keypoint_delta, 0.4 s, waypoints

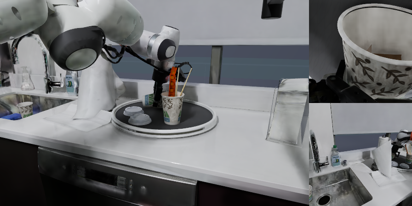R 0 263 937, -21 96 18, 1 18 -98, 83. Camera 310, 0 27 96, 100 0 0

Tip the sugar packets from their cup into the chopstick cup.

R495499509493499501495499492
